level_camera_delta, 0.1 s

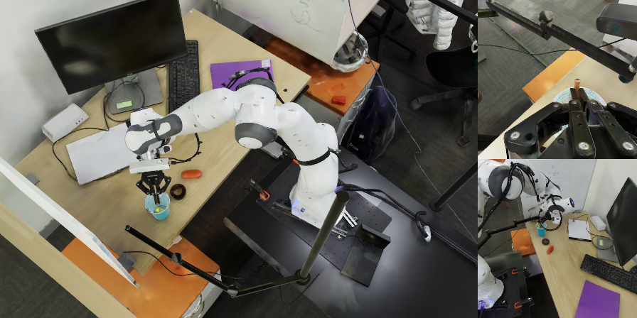R -301 1573 645, 12 70 -71, -99 3 -13, 7. Camera 1733, 0 89 46, 100 0 0

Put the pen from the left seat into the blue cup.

R493526506500499504493
